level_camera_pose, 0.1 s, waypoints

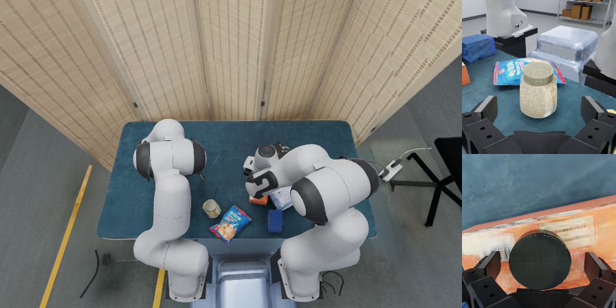R 121 1175 490, 0 100 0, 40 0 91, 85. L -199 1121 459, 58 35 -73, -78 0 -62, 85. Camera 1242, -2 87 49, 100 2 0
R530794372500600500540500591085 L450780365558535427422500438085

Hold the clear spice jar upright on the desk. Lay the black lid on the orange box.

R530793372500600500541500591085 L451781364558535426421500438085
